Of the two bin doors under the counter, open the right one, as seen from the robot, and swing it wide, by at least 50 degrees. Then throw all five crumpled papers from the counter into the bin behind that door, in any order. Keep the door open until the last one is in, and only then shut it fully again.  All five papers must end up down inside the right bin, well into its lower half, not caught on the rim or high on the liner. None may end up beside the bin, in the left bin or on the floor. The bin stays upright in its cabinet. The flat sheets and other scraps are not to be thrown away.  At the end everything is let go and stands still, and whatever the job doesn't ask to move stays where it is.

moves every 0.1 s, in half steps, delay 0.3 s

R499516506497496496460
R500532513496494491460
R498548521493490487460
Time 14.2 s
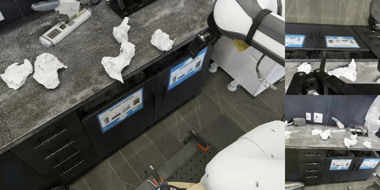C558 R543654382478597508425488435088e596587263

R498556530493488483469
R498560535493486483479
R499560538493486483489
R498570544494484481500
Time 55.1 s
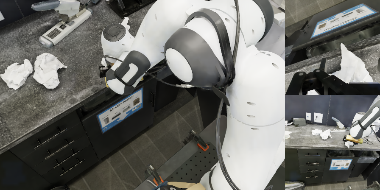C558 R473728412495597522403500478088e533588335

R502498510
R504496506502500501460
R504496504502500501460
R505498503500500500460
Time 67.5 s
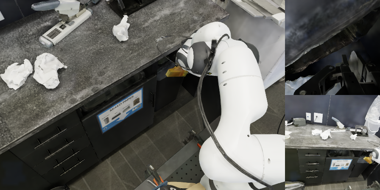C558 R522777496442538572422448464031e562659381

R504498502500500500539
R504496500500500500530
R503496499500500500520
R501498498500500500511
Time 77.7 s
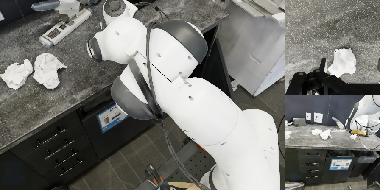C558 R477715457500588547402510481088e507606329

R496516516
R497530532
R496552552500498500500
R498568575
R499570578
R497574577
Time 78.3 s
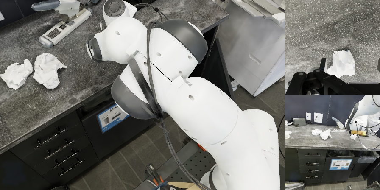C558 R477717457499589546402509480088e507607332

R492576570
R487572561
R487568556
R490550546
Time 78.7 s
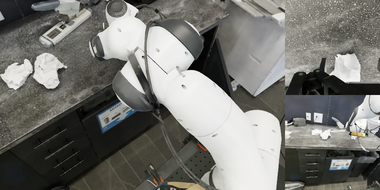C558 R478725465500589545403510480088e506613338

R490534538
R492520529505498503500
R492514525504498504500
R494512521504500504460
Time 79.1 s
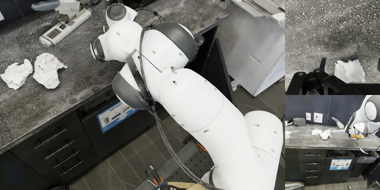C558 R477732468500589545403511479088e506619343

R495512522504500504460
R498512521505500503460
R499512515504500502460
R498508508503500499460
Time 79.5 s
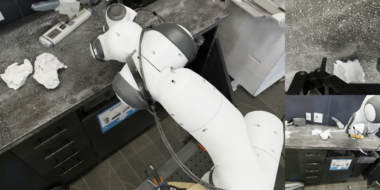C558 R476732470499589546403510479075e505621344

R498504504500500500460
R497498501500500500460
R498494499500500500465
R501494498500500500472
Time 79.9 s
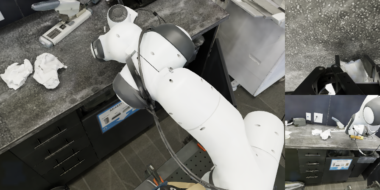C558 R476735472499588547403510479036e505623345

R502496496500500500473
R502496496500500500473
R502496496
R502496496
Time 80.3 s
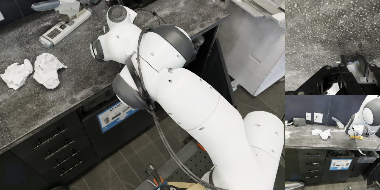C558 R476734472498588547403510479027e505623345

R502496496
R502496496
R502496496
R502496496
R505472494
R507448490
R509424487
R509410482
R506434479
R509466473493500496490
R511494474492500494490
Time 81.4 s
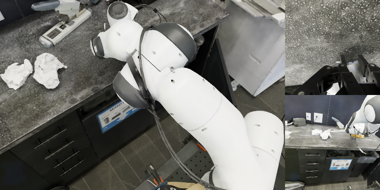C558 R476728473498587549403509480027e506620344

R513508479492500494490
R513510484495500493490
R509508487495500493490
R507504490496500496490
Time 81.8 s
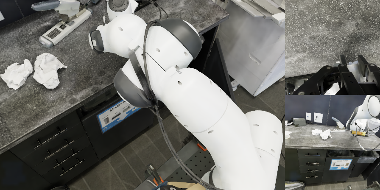C558 R476720472496587549402507479027e507615341

R504500493
hold
hold
hold
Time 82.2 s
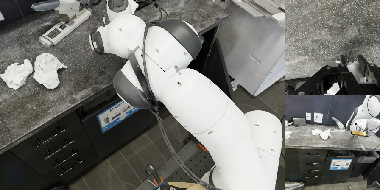C558 R477722470498588547403510478027e507615340

hold
hold
hold
hold
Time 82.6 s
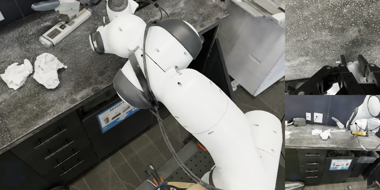C558 R478721470499588547403510479027e507614340

hold
R514500494496498503490
R530498488494496508490
R545496482489494512490
R552494481487492516490
R564490476486492522490
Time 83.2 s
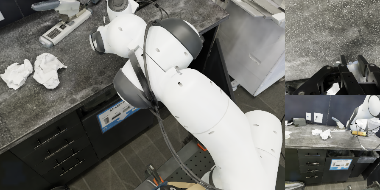C558 R479722469499589546403509480027e509613341

R573486472486490527490
R578486465486490529490
R561484473493492523490
R562484471495494524490
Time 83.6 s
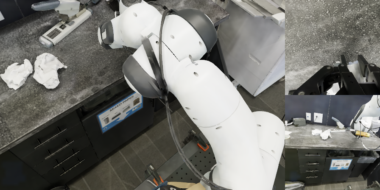C558 R489722466492592539403501478027e516606344

R563490464495494524490
R574494461494496526490
R565494470496498521490
R569494470497500523490
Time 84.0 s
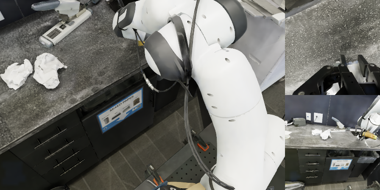C558 R499721461481593532404489476027e529599346

R568496467496500525490
R575498462497502528490
R566498471500502522490
R569498470502506523490
